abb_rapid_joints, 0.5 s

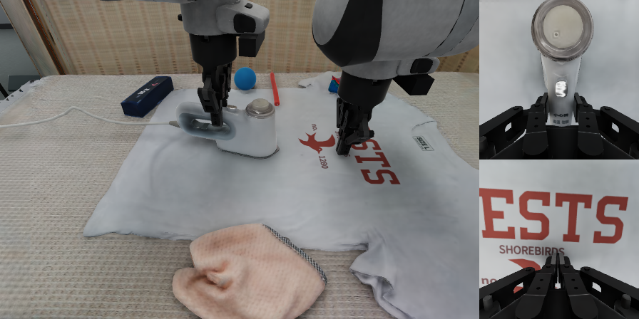R joints 1 21 3 -137 -2 158 50, 492 -215 22, -1 0 -100, -100 0 1, 1. L joints -21 24 -1 -121 2 144 34, 536 30 77, 0 1 -100, -97 23 0, 29. Camera 102 -15 346, 74 1 -67, -1 -100 -3
T_ROB_R: MoveAbsJ [1.2,21.1,2.6,-137.3,-1.9,157.8,50.2], vmax, fine, tool0;
T_ROB_R: g_MoveTo 1.2;
T_ROB_L: MoveAbsJ [-20.9,23.5,-1.2,-120.9,1.6,144.3,34.4], vmax, fine, tool0;
T_ROB_L: g_MoveTo 28.6;

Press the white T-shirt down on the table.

T_ROB_R: MoveAbsJ [1.3,22.1,2.5,-136.5,-2.1,157.7,50.3], vmax, fine, tool0;
T_ROB_R: g_MoveTo 0.0;
T_ROB_L: MoveAbsJ [-20.4,24.0,-1.6,-120.8,1.3,144.9,34.8], vmax, fine, tool0;
T_ROB_L: g_MoveTo 0.0;
